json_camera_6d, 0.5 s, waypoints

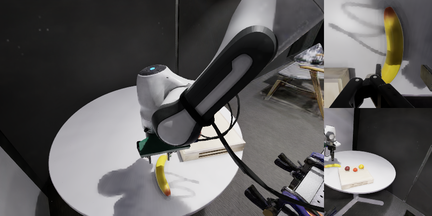R -10 188 580, 4 82 57, -98 13 -12, 63. Camera 585, -4 -82 -57
{"arm": {"position": [-0.010, 0.188, 0.580], "rotation": [0.176, 0.559, -0.810, -0.983, 0.134, -0.121], "gripper": 0.063}}

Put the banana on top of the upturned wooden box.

{"arm": {"position": [-0.008, 0.251, 0.622], "rotation": [0.136, 0.557, -0.819, -0.990, 0.111, -0.089], "gripper": 0.063}}
